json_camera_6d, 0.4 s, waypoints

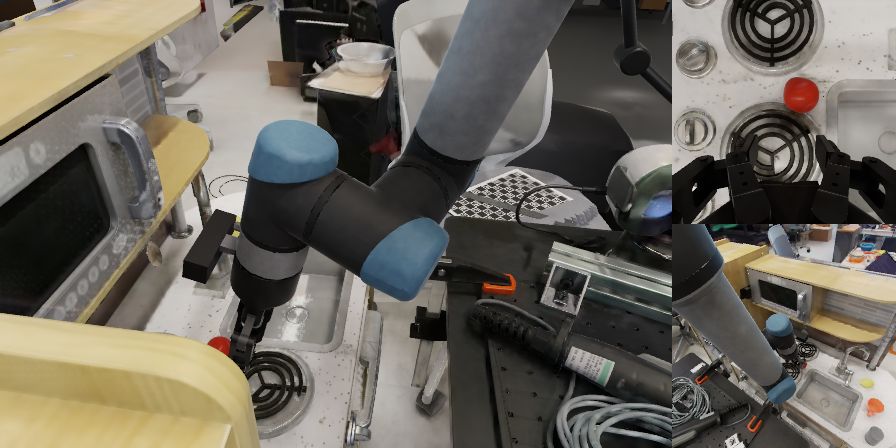R -110 149 604, -26 75 61, 16 -59 79, 52. Camera 558, 0 -80 -60
{"arm": {"position": [-0.110, 0.149, 0.604], "rotation": [-0.954, -0.298, -0.034, 0.156, -0.592, 0.791], "gripper": 0.052}}

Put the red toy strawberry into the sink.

{"arm": {"position": [-0.137, 0.153, 0.635], "rotation": [-0.948, -0.310, -0.072, 0.133, -0.591, 0.796], "gripper": 0.085}}
